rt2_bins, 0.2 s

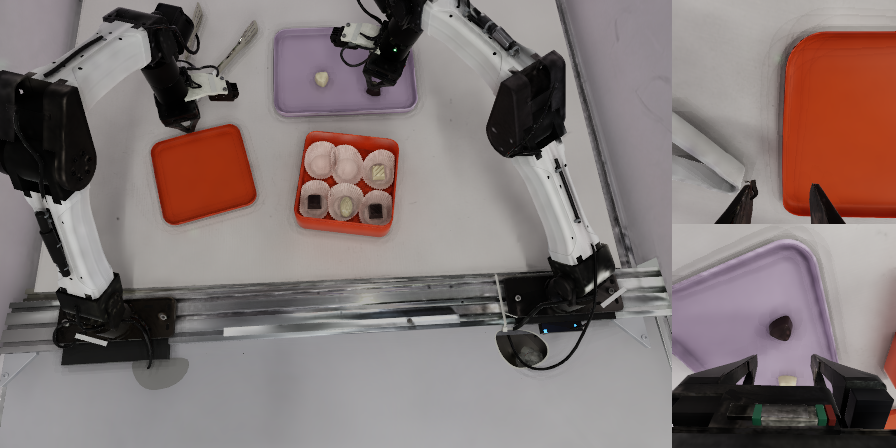R 459 -99 72, 13 24 -96, -93 36 -4, 52. L 377 280 62, 0 0 -100, -97 -23 0, 32. Camera -151 18 890, 34 -2 -94, -6 -100 0

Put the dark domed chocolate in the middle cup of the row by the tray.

0 130 128 127 127 128 128 107 128 128 128 128 128 128 166
